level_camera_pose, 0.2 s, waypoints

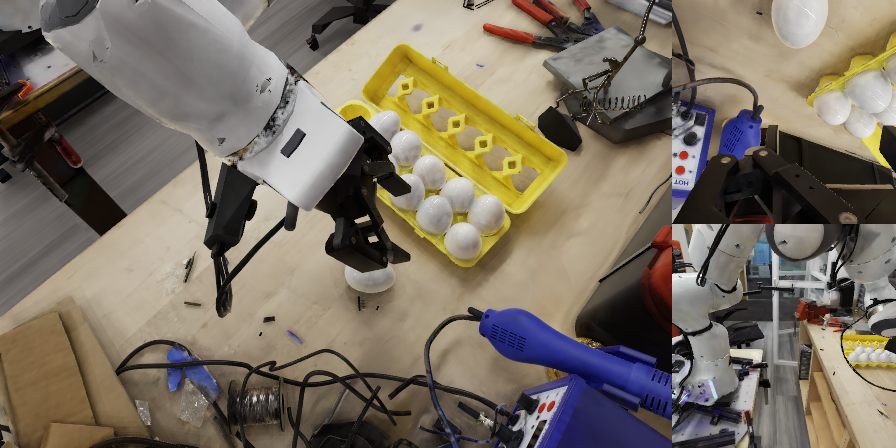R 71 429 217, 63 78 -6, 9 0 100, 76. Camera 554, 0 89 45, 100 -1 0
R518607304563578494509500600076

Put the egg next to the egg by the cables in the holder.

R504613301563577492513500599076
